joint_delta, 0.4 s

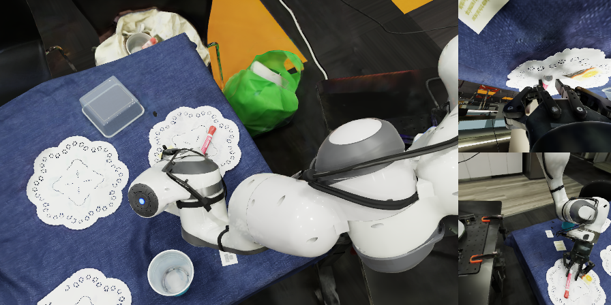R joints 38 74 -44 -101 16 135 114, 522 -176 17, -33 -57 -75, 87 -49 0, 36. Camera 515 322 1090, -6 -42 -91, -99 15 0

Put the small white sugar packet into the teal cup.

R526383499398506537431520
